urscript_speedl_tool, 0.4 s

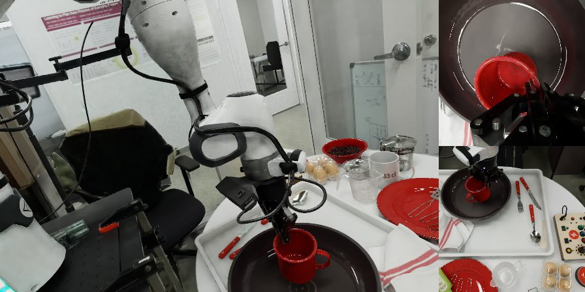R 31 440 484, 2 99 -12, -40 12 91, 8. Camera 551, -10 35 93, 96 27 0

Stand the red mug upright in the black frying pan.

speedl(in_tool([0.000, 0.005, 0.040, -0.02, 0.00, -0.01]), a=5)
rq_move(255)
